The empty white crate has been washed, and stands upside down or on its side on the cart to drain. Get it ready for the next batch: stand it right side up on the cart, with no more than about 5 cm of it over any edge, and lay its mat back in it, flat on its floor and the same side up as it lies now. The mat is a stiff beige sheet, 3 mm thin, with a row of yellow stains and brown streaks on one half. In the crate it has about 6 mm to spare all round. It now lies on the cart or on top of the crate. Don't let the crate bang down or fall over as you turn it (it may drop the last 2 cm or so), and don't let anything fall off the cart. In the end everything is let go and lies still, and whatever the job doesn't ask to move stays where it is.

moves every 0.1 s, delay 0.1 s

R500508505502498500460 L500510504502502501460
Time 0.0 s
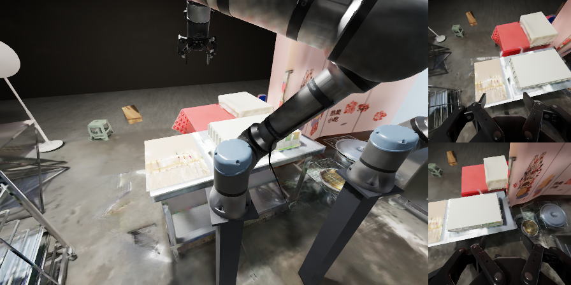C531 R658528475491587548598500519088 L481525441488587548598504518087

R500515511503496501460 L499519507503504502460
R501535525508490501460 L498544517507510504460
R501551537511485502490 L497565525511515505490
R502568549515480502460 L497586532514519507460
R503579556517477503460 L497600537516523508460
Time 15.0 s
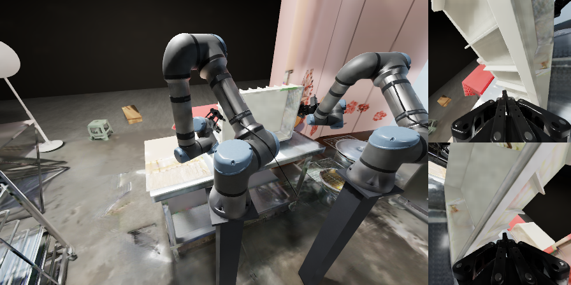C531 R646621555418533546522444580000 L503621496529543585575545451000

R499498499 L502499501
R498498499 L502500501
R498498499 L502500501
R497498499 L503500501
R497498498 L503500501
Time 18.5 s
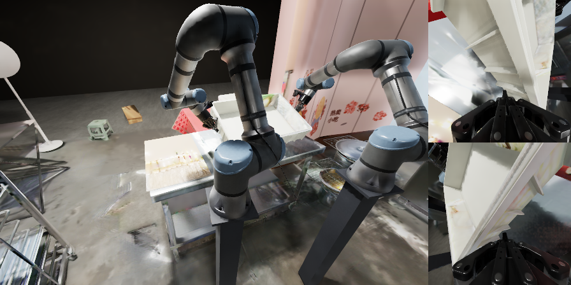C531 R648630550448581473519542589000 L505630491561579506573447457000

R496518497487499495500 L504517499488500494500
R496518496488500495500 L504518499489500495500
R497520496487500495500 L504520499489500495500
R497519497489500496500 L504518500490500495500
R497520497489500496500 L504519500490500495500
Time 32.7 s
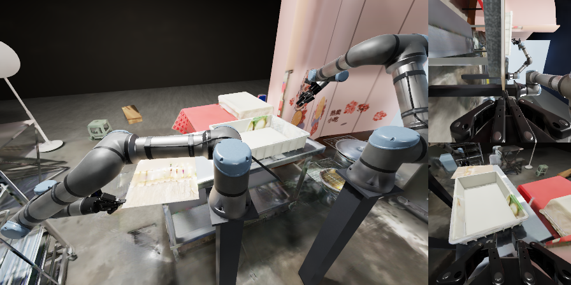C531 R659609561436577495493501600040 L392668385599500515500400500003

L500499500500500500527
L500499500500500500527
L500499500500500500527
L500499500500500500514
hold
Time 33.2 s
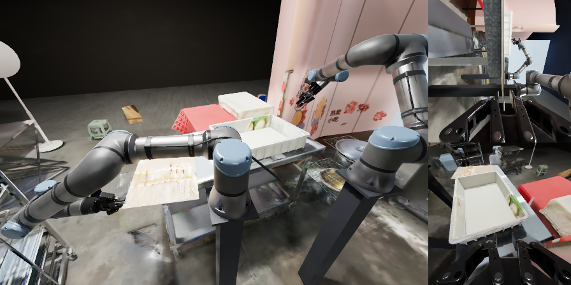C531 R659609561436577495493501600040 L392668385599500515500400500029

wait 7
L499501500
L494500499
L489500498
L483495491500493503500
L479489484499487506500
L486478474496474511500
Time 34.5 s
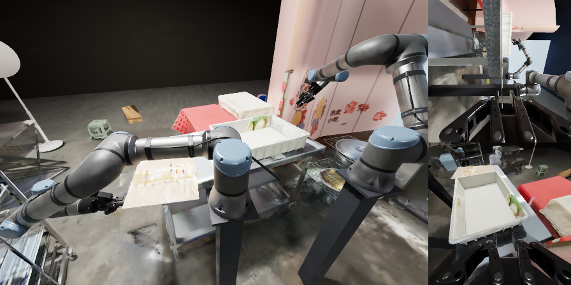C531 R659609561436577495493501600040 L389667384599501517501400500029

L492468466493464516500
L508461462489454520500
L522458460487448521500
L541460468485443520500
L556463477485441517500
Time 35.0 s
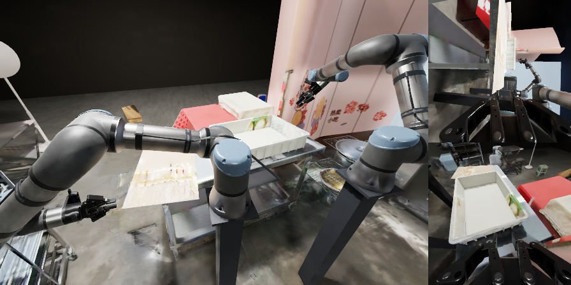C531 R659609561436577495493501600040 L388658374584519551515402511029

L574470493486439513500
L588476507488438509500
L598481518489437506500
L605484525490437504500
L601486527491440503500
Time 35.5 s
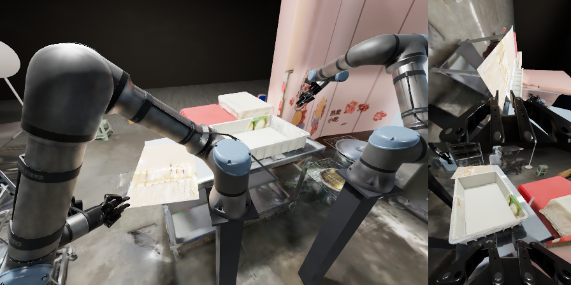C531 R659609561436577495493501600040 L409650371536538585513407535029

L595487528492444502500
L573490524494457502500
L552491519496468501500
L530494513498481501500
L516496508499489500500
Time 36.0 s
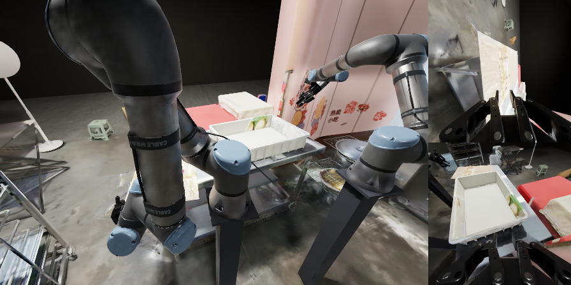C531 R659609561436577495493501600040 L435647377489545589494410544029

L508498504499494500500
L504499502
L502500501
hold
hold
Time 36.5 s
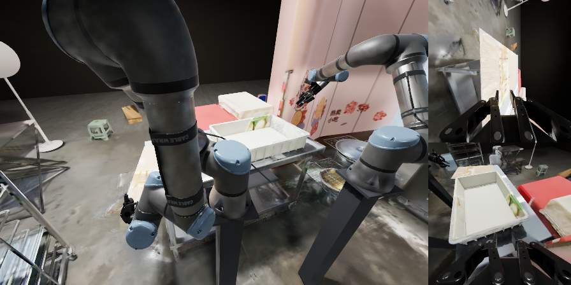C531 R659609561436577495493501600040 L438646379483545587491411545029

hold
hold
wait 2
L499506498505501501500
L499512496510501502500
L498527493521501504500
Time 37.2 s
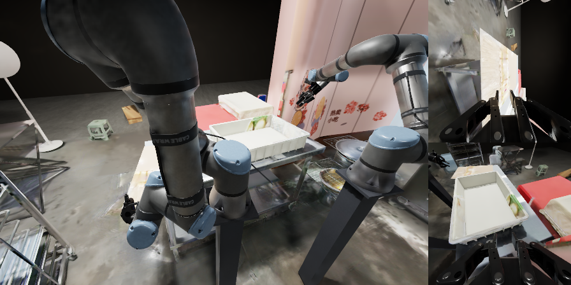C531 R659609561436577495493501600040 L438647378482545588491411544029

L497540489531501506500
L497550490535501507500
L497556493537501507500
L497551503530500506500
L497545512523500504500
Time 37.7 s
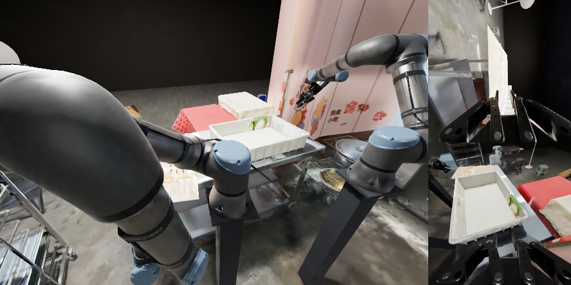C531 R659609561436577495493501600040 L437658376482517597497401517029

L496532523515500503500
L495521530509500502500
L495512530505500501470
L495506528503500500470
L497503520501500500470
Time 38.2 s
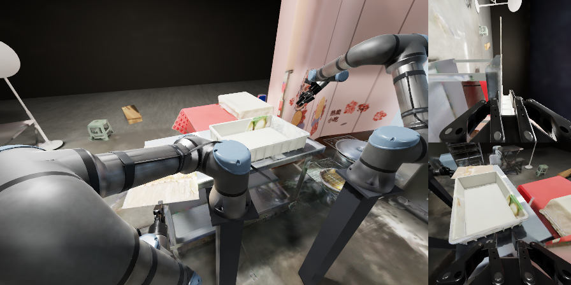C531 R659609561436577495493501600040 L436667382482501598500400501029

L498502513
L499501508500500500485
L500500505
L500500503
hold
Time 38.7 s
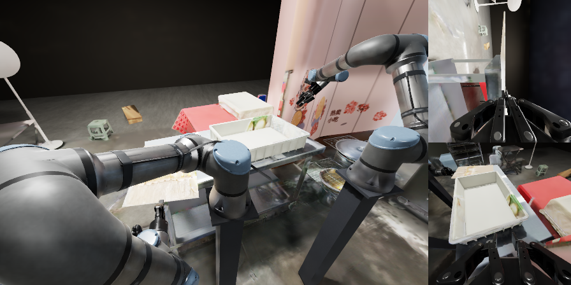C531 R659609561436577495493501600040 L435668386482500598500400500003

hold
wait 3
L500496499501500500497
L500492499502500500497
L501477500505500501497
L502464501506501501497
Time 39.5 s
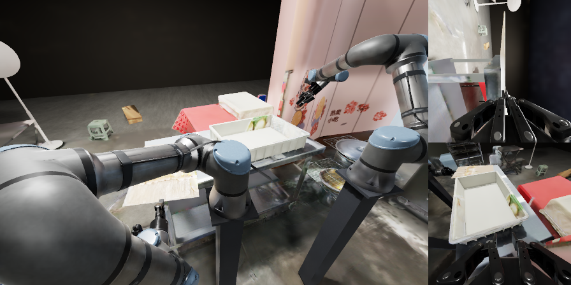C531 R659609561436577495493501600040 L435667386482499598500400499003

L504447504506503501497
L507433507506505501497
L511423514505511501497
L515416520504515501497
L522419535502523501497
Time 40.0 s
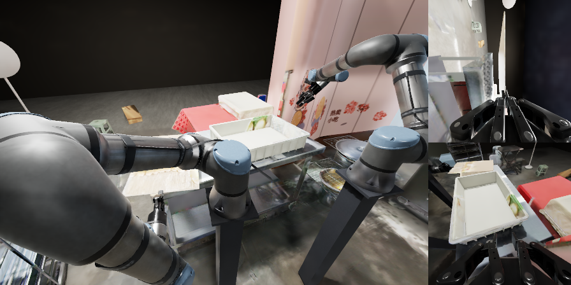C531 R659609561436577495493501600040 L437651388486493599500400493003

L529424548501529501497
L538439566500537501497
L545452580499542501497
L550467591498544501497
L553477598498544501497
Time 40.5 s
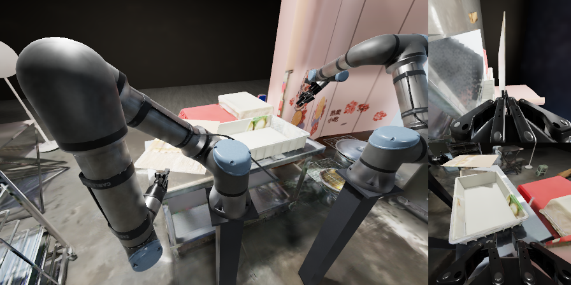C531 R659609561436577495493501600040 L446631403518492598499400492003

L556484602498543501497
L557488604498541501497
L559491604498538501497
L560493603498536501497
L561495602499533502497
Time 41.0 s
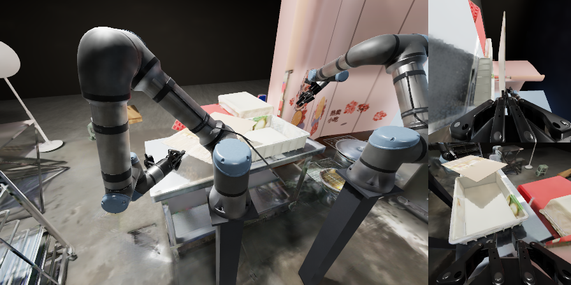C531 R659609561436577495493501600040 L462626434558494581496400495003

L561496600499532502497
L563497596499529502497
L564497592499527502497
L565498584499523502497
L566498577499519502497
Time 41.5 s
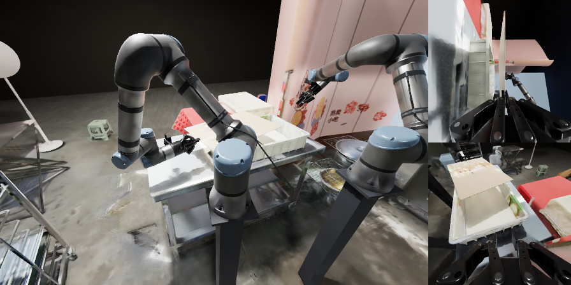C531 R659609561436577495493501600040 L480625463581496558497400498003

L566499571499517502497
L566499567498515502497
L559499558499512502497
L552499551499510502497
L537499536499507501497
